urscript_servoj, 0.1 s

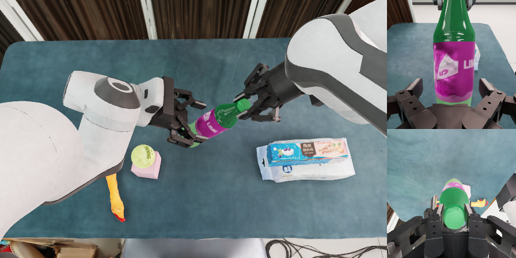R joints 40 -16 -31 -137 32 122 25, 444 -73 300, -5 57 -82, -98 -19 -7, 30. L joints 28 -3 -38 -145 -80 124 90, 440 16 208, 8 -83 -56, -100 -9 0, 85. Camera 133 11 875, 39 4 -92, 7 -100 -1
servoj([0.6957, -0.2745, -0.5388, -2.3897, 0.5657, 2.1283, 0.4349]) # right
rq_move(164) # right
servoj([0.4923, -0.0608, -0.6665, -2.5341, -1.3920, 2.1557, 1.5631]) # left
rq_move(0) # left

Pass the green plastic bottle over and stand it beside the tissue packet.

servoj([0.6950, -0.2745, -0.5388, -2.3893, 0.5657, 2.1283, 0.4337]) # right
rq_move(254) # right
servoj([0.5322, -0.2266, -0.6071, -2.5585, -1.2221, 2.0590, 1.4315]) # left
rq_move(1) # left
